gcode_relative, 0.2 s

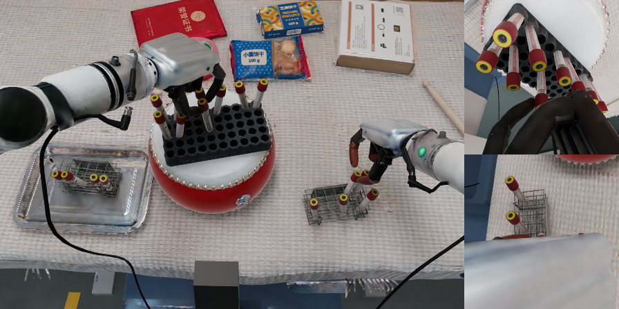R 335 -227 88, -23 48 -85, 97 12 -20, 29, tips -14 94 122, -30 119 150, -27 73 82, -42 76 72, -57 80 60. L 377 44 223, -18 -38 -91, 83 -55 6, 15, tips 6 100 117, 28 116 144, 27 80 87, 42 86 73, 58 86 61. Camera -12 -17 722, 51 3 -86, 2 -100 -2

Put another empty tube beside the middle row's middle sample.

T1 G91 G1 X-0.1 Y0.8 Z-3.8 A0.0 B0.0 C0.0 S35.3
T2 G91 G1 X0.0 Y-0.5 Z-4.5 A0.0 B0.0 C0.0 S0.0
